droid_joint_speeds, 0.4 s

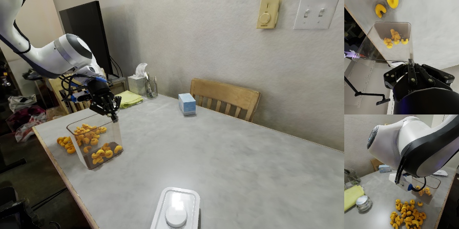R joints 28 31 0 -105 -38 106 136, 535 126 135, -4 -69 -72, 100 0 -7, 3. Camera 282 -429 440, 63 62 -46, 68 -73 -4

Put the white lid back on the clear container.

[-0.01, -0.04, 0.00, -0.01, 0.03, -0.01, -0.02, 0.52]
